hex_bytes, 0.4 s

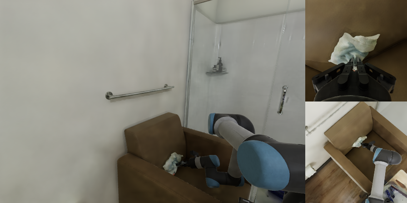R 212 742 1003, -76 46 45, 65 55 53, 10. Camera 448, 0 23 97, 100 -2 0

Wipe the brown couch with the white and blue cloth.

7DA81981081E7F1839FFF
